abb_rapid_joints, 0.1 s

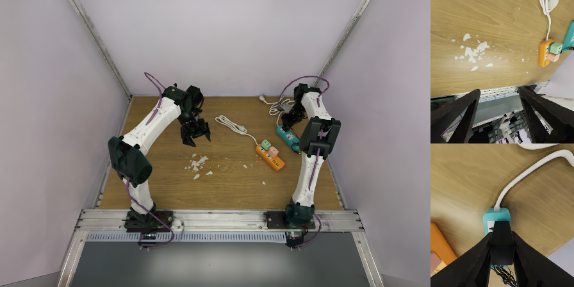R joints -9 137 124 -75 -3 -40, 471 -369 63, 5 4 -100, 52 -85 -1, 26. L joints -29 108 108 -88 22 -42, 280 79 203, -15 -35 -93, 24 -92 31, 61. Camera -114 17 849, 51 0 -86, 1 -100 0
T_ROB_R: MoveAbsJ [-8.9,137.1,123.9,-74.6,-3.0,-40.1], vmax, fine, tool0;
T_ROB_R: g_MoveTo 25.9;
T_ROB_L: MoveAbsJ [-29.4,108.2,108.4,-88.2,22.0,-41.7], vmax, fine, tool0;
T_ROB_L: g_MoveTo 61.1;

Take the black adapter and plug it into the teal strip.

T_ROB_R: g_MoveTo 49.7;
T_ROB_L: g_MoveTo 61.3;
